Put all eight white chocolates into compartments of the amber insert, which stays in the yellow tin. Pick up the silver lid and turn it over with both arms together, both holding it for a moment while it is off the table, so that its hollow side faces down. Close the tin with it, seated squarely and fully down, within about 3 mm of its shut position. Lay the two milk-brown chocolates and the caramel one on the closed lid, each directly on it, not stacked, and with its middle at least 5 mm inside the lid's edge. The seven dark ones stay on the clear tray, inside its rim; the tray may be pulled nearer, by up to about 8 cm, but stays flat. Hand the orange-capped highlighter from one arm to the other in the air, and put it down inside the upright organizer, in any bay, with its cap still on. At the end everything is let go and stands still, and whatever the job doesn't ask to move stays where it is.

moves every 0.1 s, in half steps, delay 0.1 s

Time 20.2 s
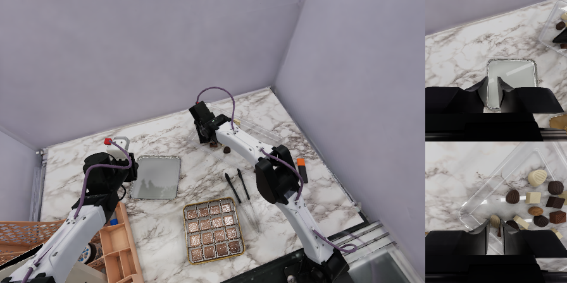C559 R491688370482581556596501529023 L424667330501553585600500498026

hold
R500506500
R499506501
R499504501
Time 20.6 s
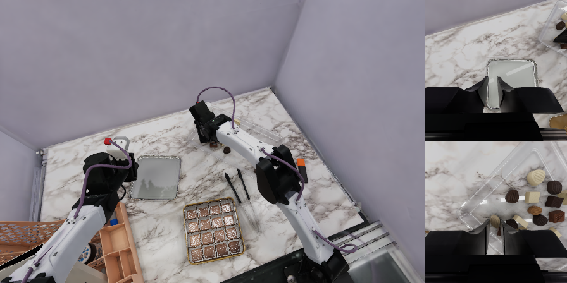C559 R491687370483581556596501529023 L424667330501553585600500498026

R499504501
R499504501
hold
hold
hold
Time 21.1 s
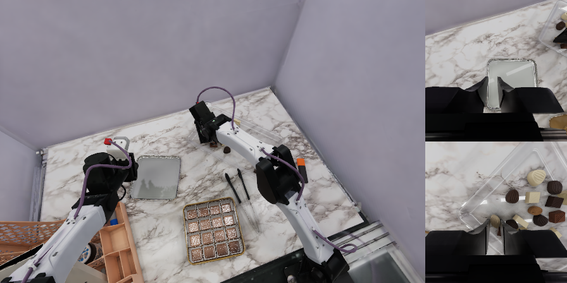C559 R491688370482581556596501529023 L424667330501553585600500498026

R497490503
R496480504
R496464504
R497456503
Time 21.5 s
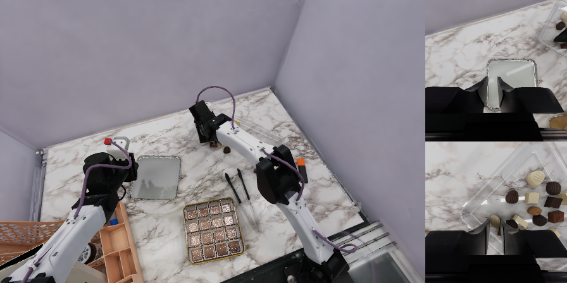C559 R491686371482580557596501529023 L424667330501553585600500498026

R504452482
R511450460491502494490
R516436432490502493490
R519412415491504494490
